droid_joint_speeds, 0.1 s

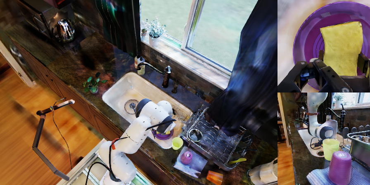R joints -4 46 2 -126 -17 171 64, 499 12 -183, -3 -1 -100, 77 64 -3, 59. Camera -128 -277 1429, 40 36 -84, 67 -74 0

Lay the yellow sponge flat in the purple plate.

[0.10, 0.09, -0.08, 0.07, -0.02, 0.04, 0.06, 0.78]
